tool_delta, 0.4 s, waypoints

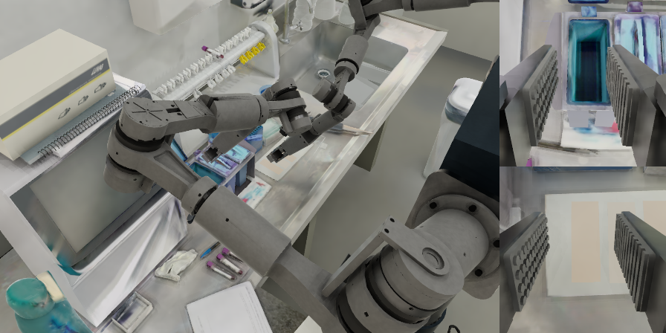R 75 886 873, -44 82 37, 65 0 76, 38. L -92 724 717, -46 82 33, 58 0 82, 28. Camera 961, 0 73 68, 100 0 0

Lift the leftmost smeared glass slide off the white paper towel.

R497499523500500500501 L500500500500500500501
